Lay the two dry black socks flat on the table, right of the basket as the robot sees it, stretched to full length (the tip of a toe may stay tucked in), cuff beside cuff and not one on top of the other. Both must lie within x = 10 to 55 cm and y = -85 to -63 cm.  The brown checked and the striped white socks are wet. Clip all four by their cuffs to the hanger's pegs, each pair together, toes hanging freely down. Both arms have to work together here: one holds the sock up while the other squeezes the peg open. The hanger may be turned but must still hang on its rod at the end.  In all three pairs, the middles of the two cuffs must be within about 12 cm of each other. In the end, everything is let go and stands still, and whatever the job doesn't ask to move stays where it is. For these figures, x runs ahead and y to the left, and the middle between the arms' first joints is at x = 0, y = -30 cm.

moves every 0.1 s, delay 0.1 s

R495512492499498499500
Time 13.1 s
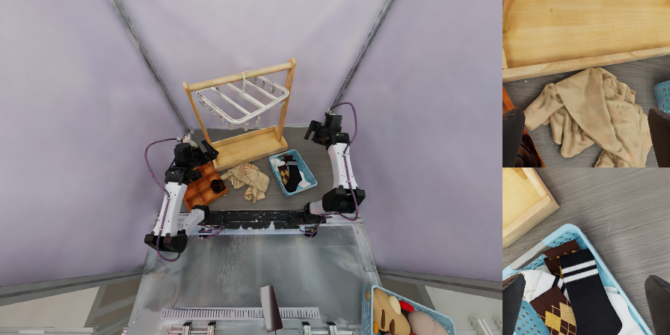C559 R586666393508564576595518474088 L443659368517549585587452511089

R490524485498495498500
R486532478498493497500
R487516485503493497500
R485509489506492496500
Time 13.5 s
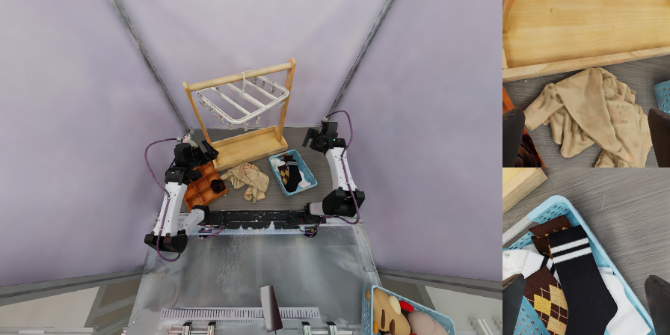C559 R584678386507571570595516475088 L443659368517549585587452511089

R485510491507491496500
R483520487505490495500
R486515491505492496500
R486514492506492496500
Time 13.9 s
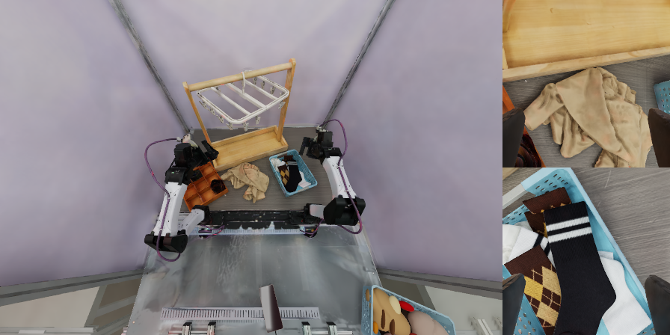C559 R580686379503572570597513481088 L443659368517549585587452511089

R486514493506491496500
R483521488505490496500
R487514492505492496500
R487516493505492496496
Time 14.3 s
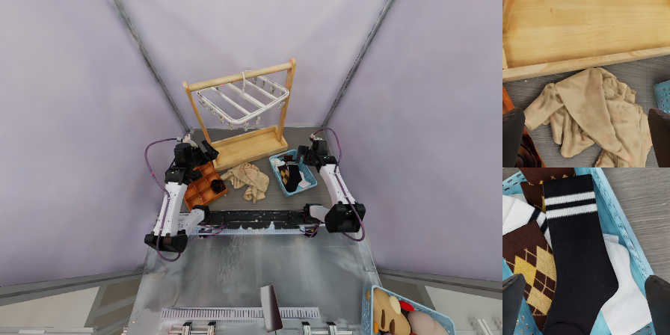C559 R576695373500573569599511489088 L443659368517549585587452511089

R487518495506492496500
R486524492505492496500
R489527498504493496500
R493523506506495496500
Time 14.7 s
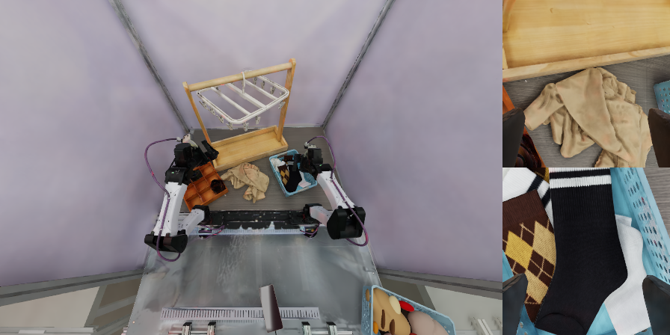C559 R572705367496574567600509497085 L443659368517549585587452511089

R495519513507496497500
R497511514507497497500
R497507516507497498500
R498504517507498498500
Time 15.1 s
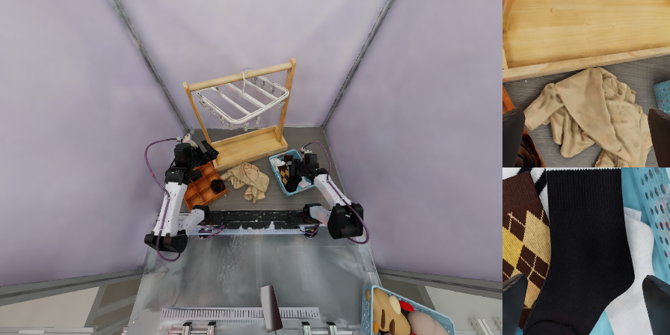C559 R571714367495574567600507500085 L443659368517549585587452511089

R498506515506498498500
R498506513505498498500
R498504513505498498500
R498502513505498499500
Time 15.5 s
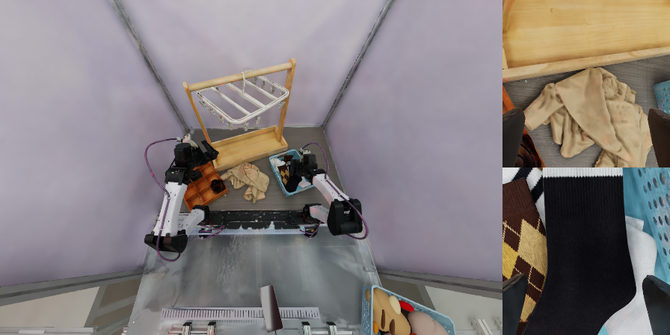C559 R571718369495574567600507501085 L443659368517549585587452511089

R498503512505498499500
R498503511505498499500
R498502510504498499500
R498499509504498499500
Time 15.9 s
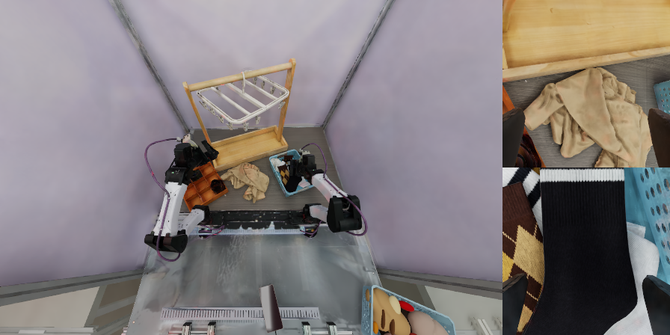C559 R570720370494574567600506501085 L443659368517549585587452511089

R498496509504499499500
R498495508504499499500
R498496507504499499500
R498496507504499499500
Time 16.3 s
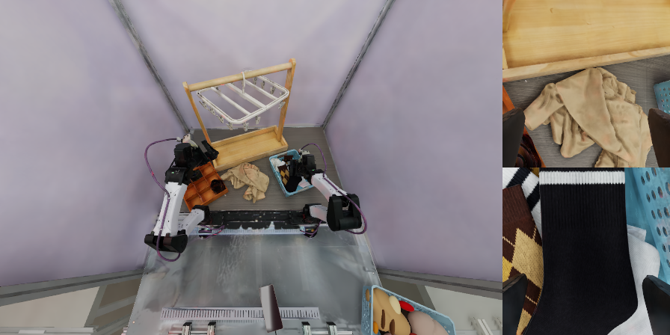C559 R570720371494573568600506501085 L443659368517549585587452511089

R498496506504499499500
R499498503
hold
hold
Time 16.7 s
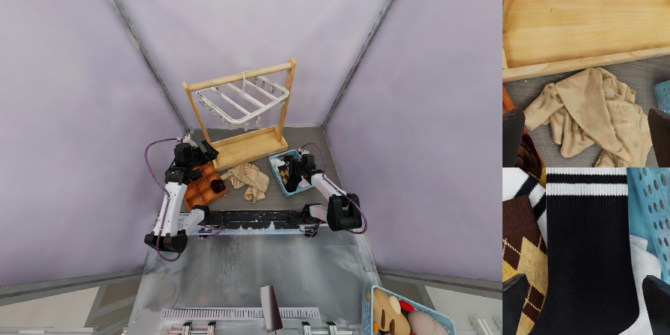C559 R570720372494571570600506503085 L443659368517549585587452511089

hold
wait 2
R500502503500499501500
R499503506500499502500
R499505509500499503500
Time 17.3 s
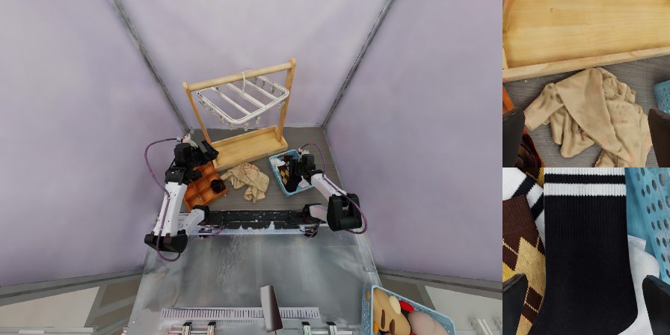C559 R570720373494571570600505503085 L443659368517549585587452511089

R499506510499499504500
R499504511500499504500
R499502511501499505500
R499499512502498505500
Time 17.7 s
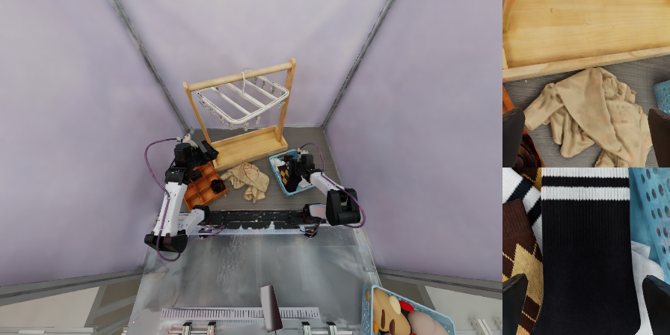C559 R570723374493572569600506503085 L443659368517549585587452511089

R499497510502499504500
R499496508502499503500
R498495506502499503500
R499495506501499503500
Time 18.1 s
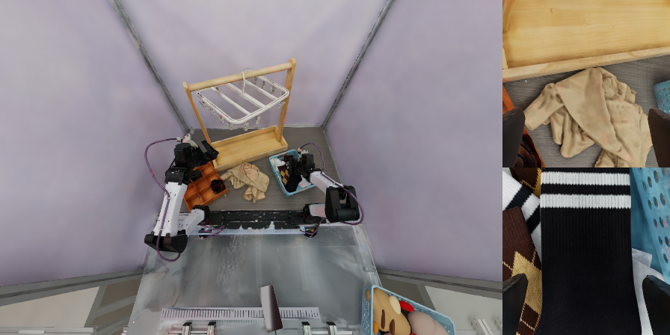C559 R570724375492572569600508504085 L443659368517549585587452511089

R499495505
R499496504
R500495505
R499495505
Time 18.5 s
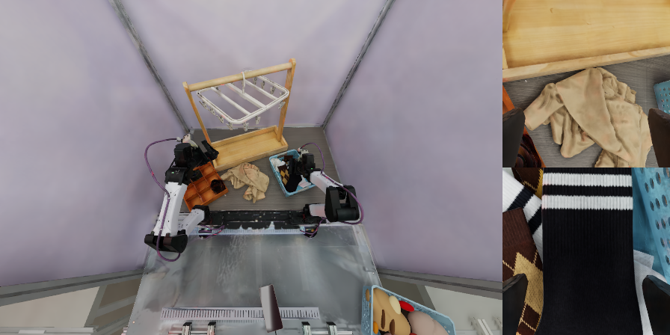C559 R569724376490572569599510504085 L443659368517549585587452511089

R500495504
R500497502
R500498501
hold
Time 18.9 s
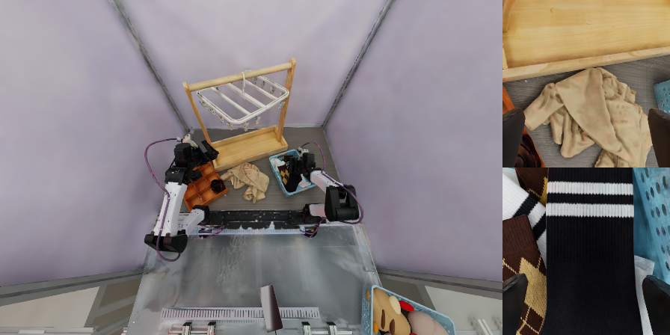C559 R569723377489571570599511505085 L443659368517549585587452511089

hold
R500501498
R500502498
R500502498
R500505501500501499500
R500507503
R500509505
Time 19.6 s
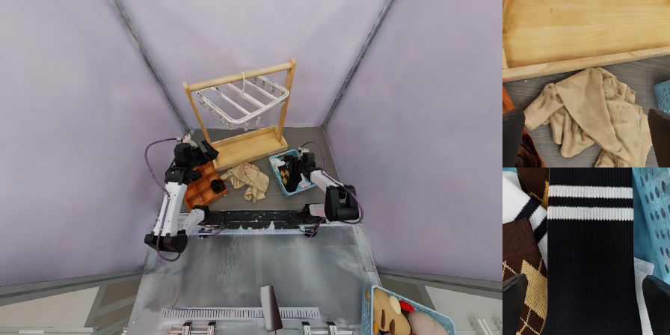C559 R569723377489571570599511505085 L443659368517549585587452511089

R500508507502502500500
R500505509503502500500
R500504509504502500500
R500505508503502500500
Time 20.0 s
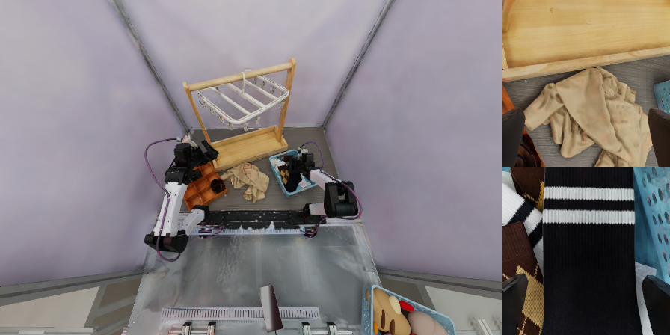C559 R569725379489571569599511505085 L443659368517549585587452511089

R500504506503502500494
R500503504502501500494
R500502502502501500495
R500502501
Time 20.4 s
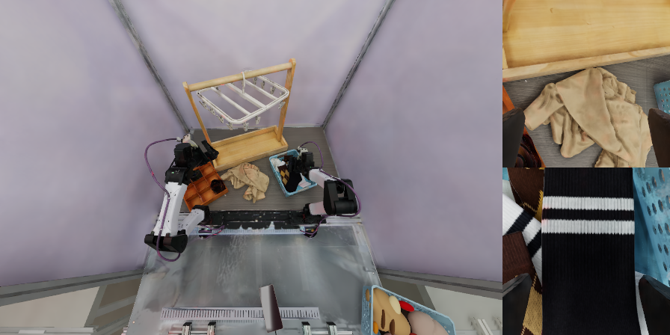C559 R569725380489570570599511505079 L443659368517549585587452511089

R500502500
R500503500
R500503499501501500494
R500504498500501500494
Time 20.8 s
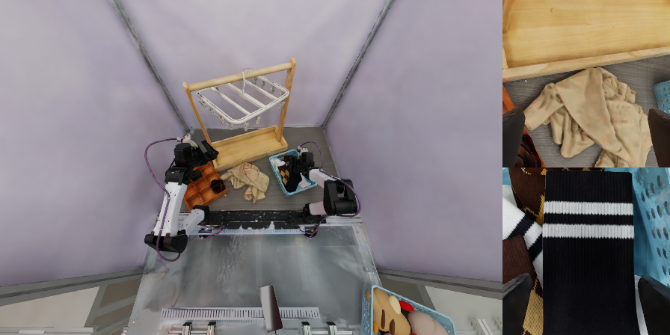C559 R569725381489569572599511505077 L443659368517549585587452511089

R500505497499501500489
R500503498499501500489
R499502498499501500489
R500501498499500500489
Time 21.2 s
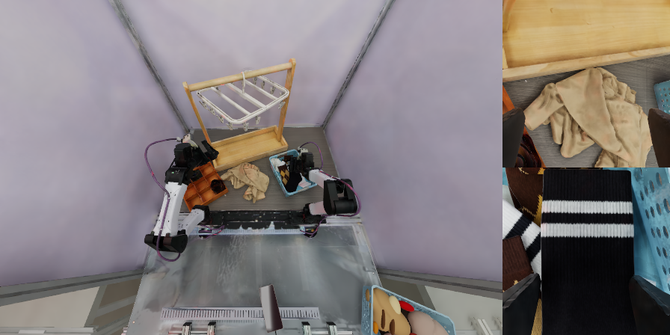C559 R569726381490569572599511504064 L443659368517549585587452511089

R501501498499500499489
R502502498499500499491
R502502498499500499495
R502502498
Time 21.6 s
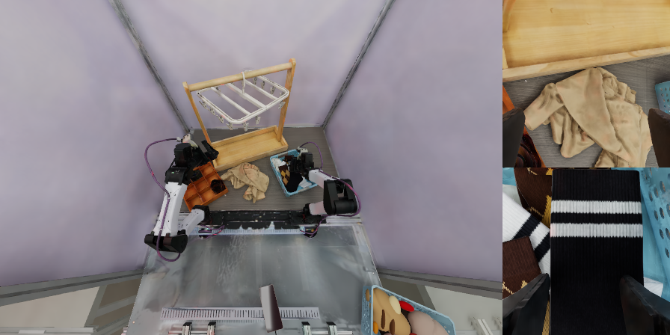C559 R569726381489569572599511504051 L443659368517549585587452511089

R502502498
R501501498
R501501498
R501502498
R501501498
R501501498
R501501499
R501501499
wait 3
R501497497500500500508
R501493495500500500508
R502492493502501501518
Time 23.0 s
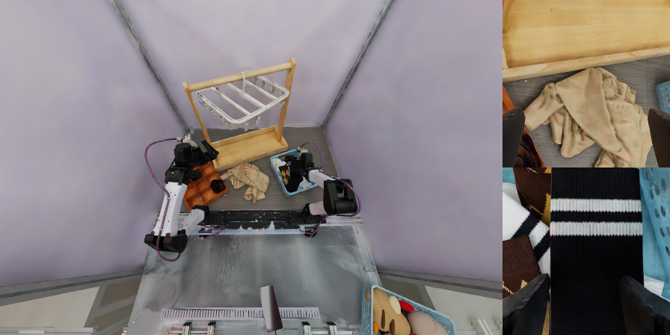C559 R569726380491570571599510503054 L443659368517549585587452511089

R501490494504501502513
R500491497505500503509
R500492498506500503513
R501493499507501504513
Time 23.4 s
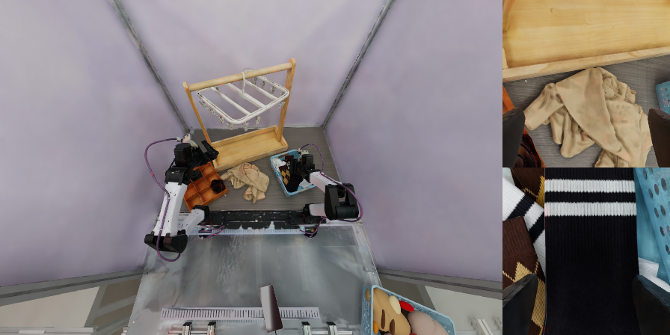C559 R571726376492570571600509502073 L443659368517549585587452511089

R500492500507500504509
R498488506508500504500
R496485511509499504500
R495486511508499504500
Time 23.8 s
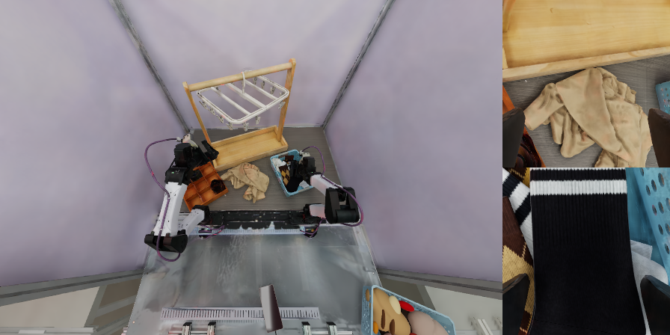C559 R572727373493571571600509500082 L443659368517549585587452511089

R495487511508499504500
R495487512508499504500
R495487512508499504500
R496488511507499504500
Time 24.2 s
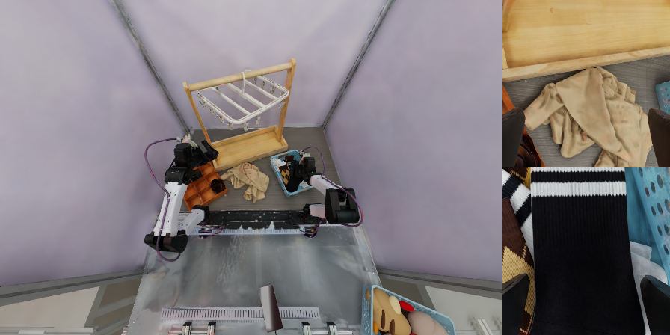C559 R572727374493569572600509501082 L443659368517549585587452511089

R496490508505499503500
R497494504503499502500
R497498502
R498499501
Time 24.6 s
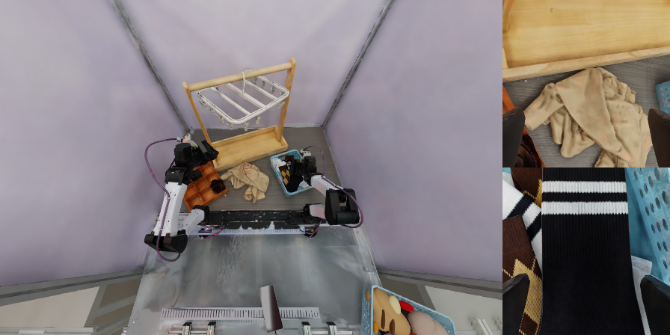C559 R571724376491565576599511502082 L443659368517549585587452511089

hold
R500502499
R500502499
R500502499
R500502499
R501502499
R501502499
R501502499
hold
hold
R500502499
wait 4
R500503502501500500500
R499506504502499501500
R499507506503499501500
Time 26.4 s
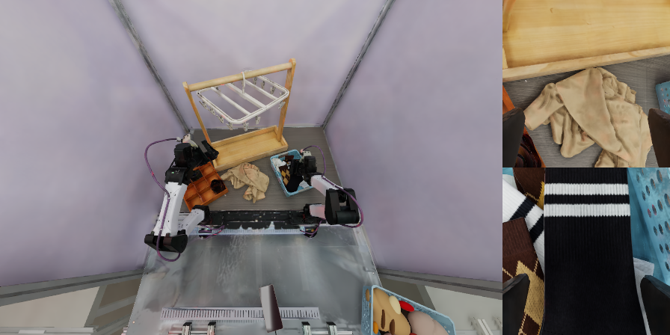C559 R571725376491565575599512502082 L443659368517549585587452511089

R498505508505499501500
R498500510507498501500
R498498511507498501500
R497498512505498501500
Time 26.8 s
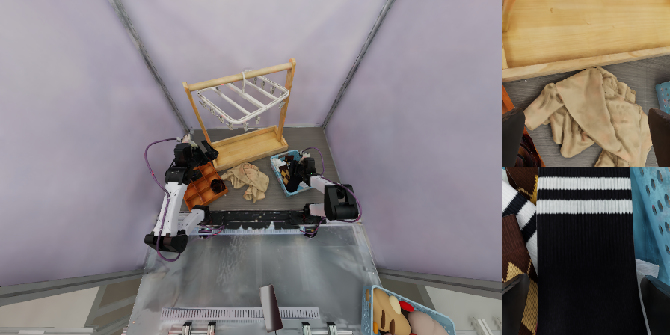C559 R571728377490564576599512502082 L443659368517549585587452511089

R498497510504499501500
R498496508503499501500
R498496505
R498496504
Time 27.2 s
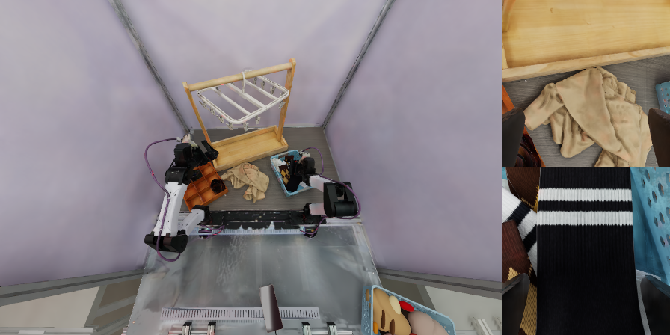C559 R571728379490563577599513503082 L443659368517549585587452511089

R498496504
R499496504502499500494
R499496504502499500494
R499496504502499500489
R499497503502499500489
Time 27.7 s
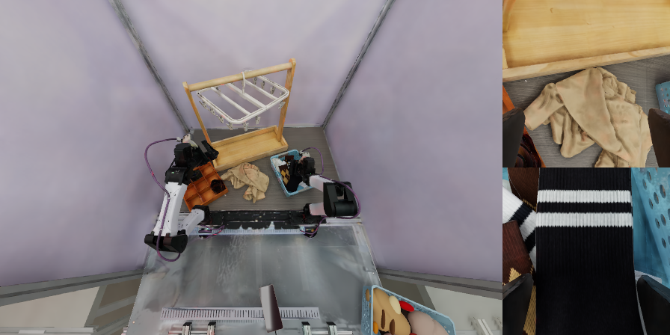C559 R570728379489563577599513503076 L443659368517549585587452511089

R500497503502499500489
R500497503501500500489
R500497502501500500494
R500498502501500500494
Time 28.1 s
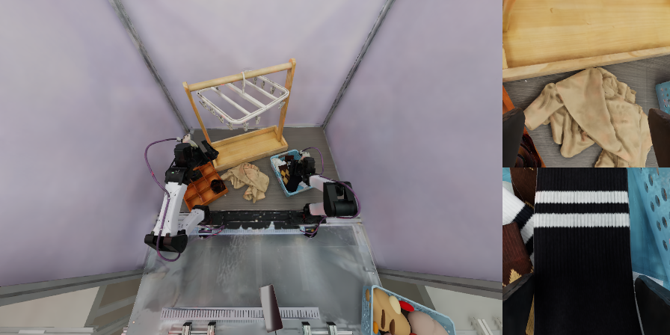C559 R570728379489562577599514504073 L443659368517549585587452511089

R500498502501500500494
R500498502501500500504
R500498501
hold
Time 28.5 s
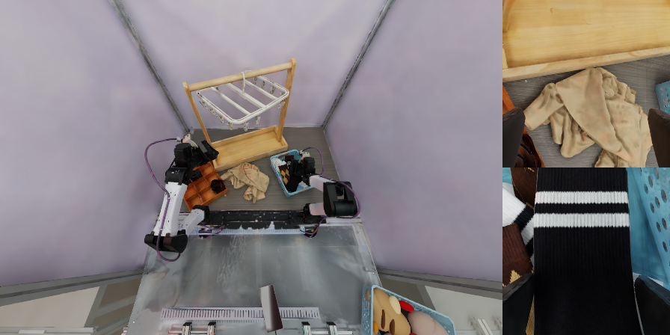C559 R570728379489562578599514504073 L443659368517549585587452511089

hold
R498490500
R496482499
R495474499
R494471497
R492475493
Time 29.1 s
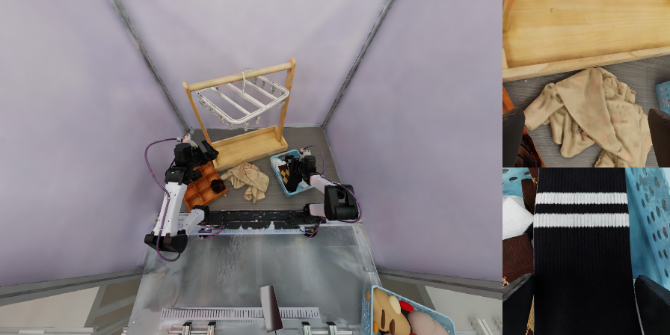C559 R570722381488559580599514505073 L443659368517549585587452511089

R492481488495501499500
R495492487493502499500
R499500488493502499500
R501506490494502500500
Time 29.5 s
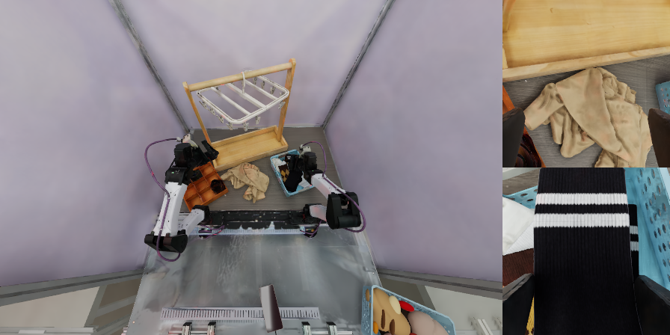C559 R567713381487558581599513507073 L443659368517549585587452511089

R501507491494502500500
R501505493496502500500
R501504494496502500500
R501503495497502500500
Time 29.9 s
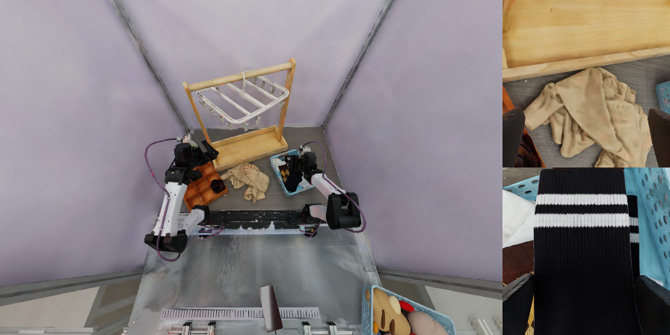C559 R567715380488561579599513506073 L443659368517549585587452511089

R500501497
hold
R499497501
R499497502
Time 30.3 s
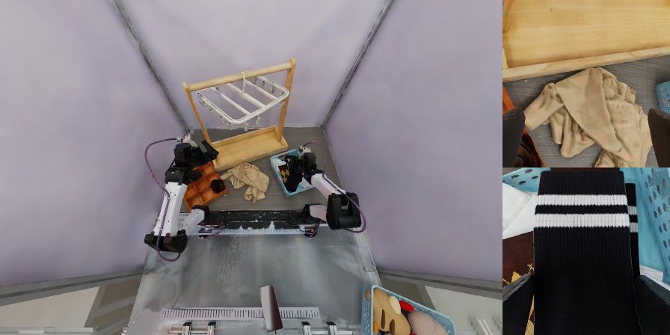C559 R568716378489562577599513504073 L443659368517549585587452511089

R500497502
hold
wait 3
R499476499503500497500
R499452497506501493500
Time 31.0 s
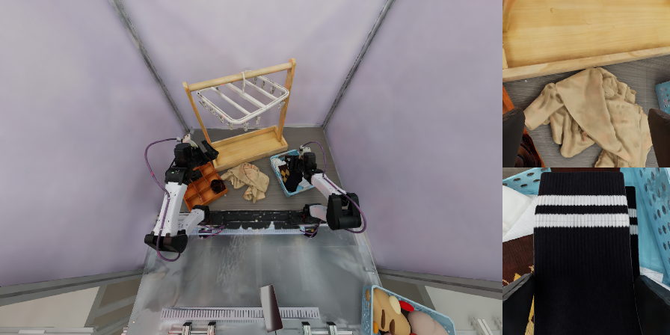C559 R568715379489562578599513504073 L443659368517549585587452511089

R498431496509501490500
R501426494509502488500
R507438489505504486500
R511450487500505484500
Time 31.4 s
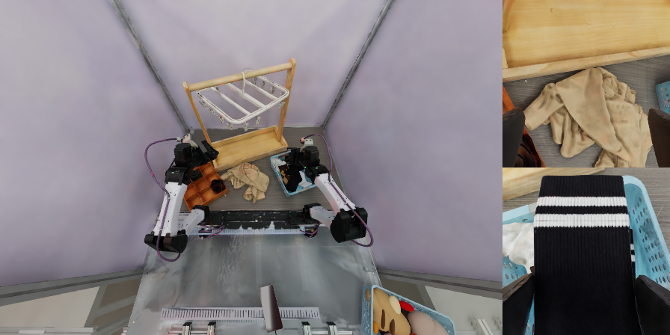C559 R565686380492547588600506506073 L443659368517549585587452511089

R524461484498506485500
R535466484497506487500
R547480483496506490500
R552490483495505493500
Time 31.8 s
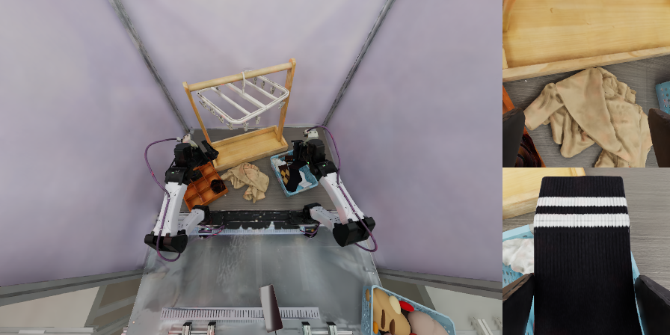C559 R572670377502544590600496500073 L443659368517549585587452511089

R548498484494502495500
R528504489494498497500
R524504491494495498500
R526505492495494499500
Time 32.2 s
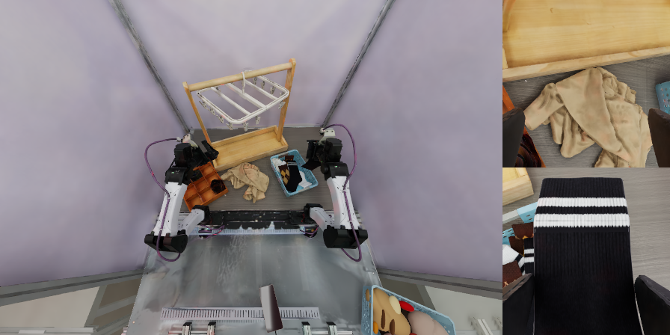C559 R586667373510546588599493493073 L443659368517549585587452511089

R536503490495495499500
R527504493496495499500
R522506495496492500500
R523509495495491500500
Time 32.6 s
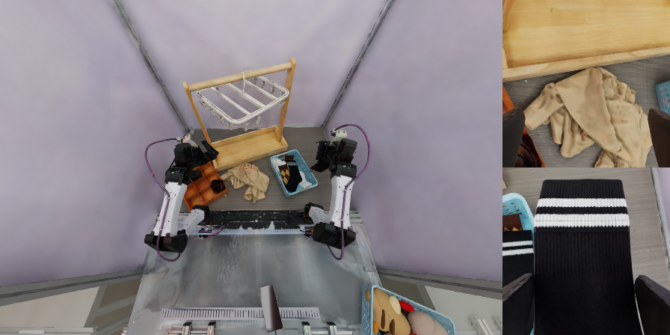C559 R598666370512548587599492490073 L443659368517549585587452511089

R534510493495493501500
R526508494496493500500
R522511495496491501500
R522514494497489501500
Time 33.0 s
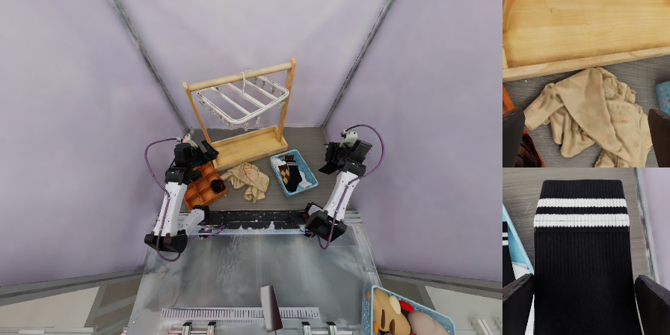C559 R610668367513552585599492490073 L443659368517549585587452511089

R527514493497490501500
R524527493498490501500
R512537495498487501500
R504539496499486502500
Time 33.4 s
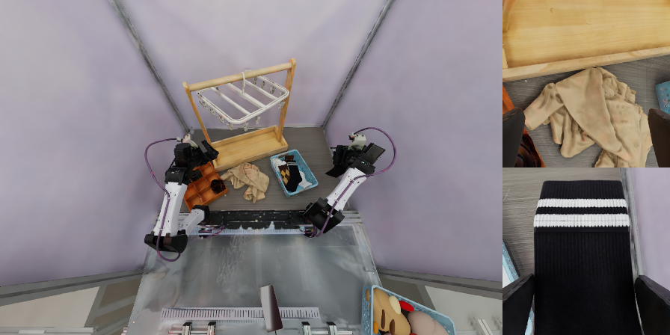C559 R620672364511554584599491493073 L443659368517549585587452511089

R500548499500486502500
R499551503501487502500
R496553506503486501500
R492547516505487501500
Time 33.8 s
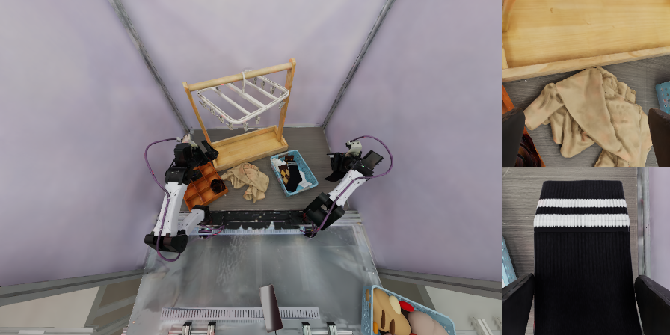C559 R619684363503556583600493502073 L443659368517549585587452511089

R490540526507487500500
R488532532508488500500
R483525539508490501500
R481520542507492502500
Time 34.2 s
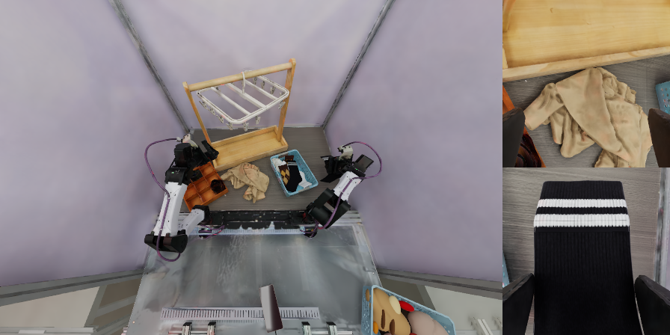C559 R617696370494553584599492513073 L443659368517549585587452511089

R481517542506495502500
R483520541504497502500
R485525539503499502500
R486528537
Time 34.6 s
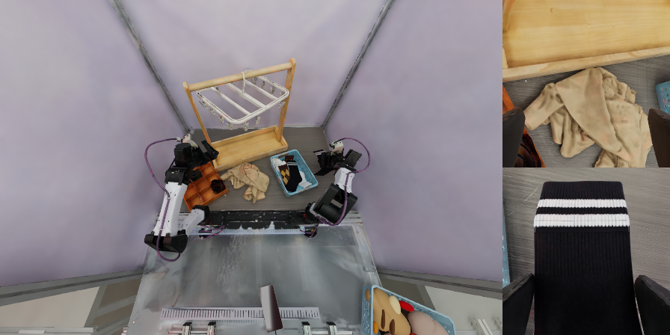C559 R610700383487549586598491520073 L443659368517549585587452511089

R486531535500500502500
R487533534499500501500
R488531530499500500500
R489533530498500500500
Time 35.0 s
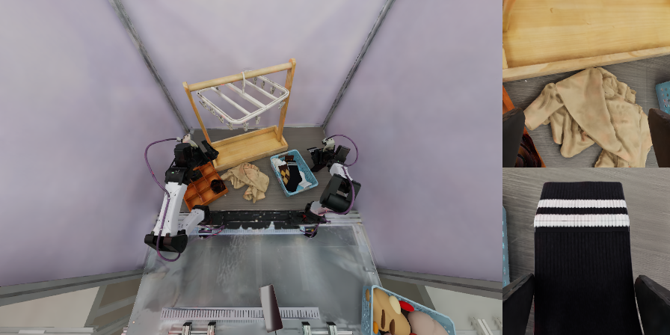C559 R604708394484550585597492523074 L443659368517549585587452511089

R490534529496500499500
R494528526
R496528526496500498500
R498527523496501497500
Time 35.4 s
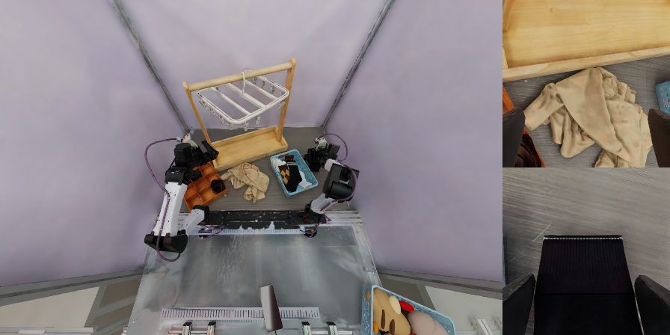C559 R600718401483555582597493524074 L443659368517549585587452511089

R499525519495501498500
R498527514494501498500
R499524510495501498500
R500523509495501498500
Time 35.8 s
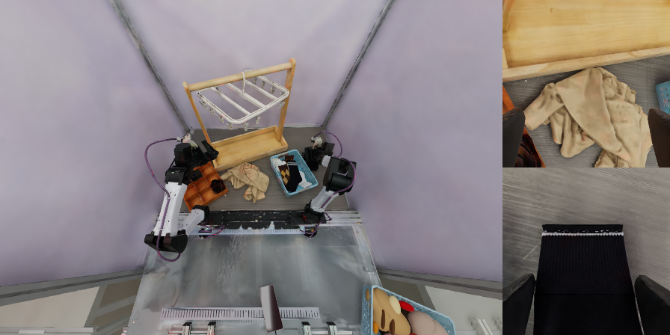C559 R600724407485560579597492525073 L443659368517549585587452511089

R499522506495501499500
R500517504496500499500
R499515503497500500500
R499514501497500501500
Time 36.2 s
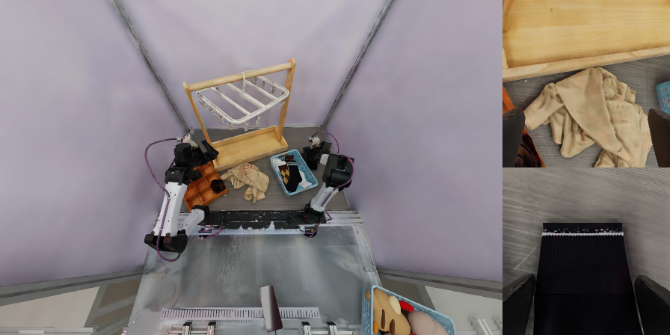C559 R600728409487562577597491524073 L443659368517549585587452511089

R498517501496500502500
R497518501496499502500
R497519500495499502500
R496518498495499502500
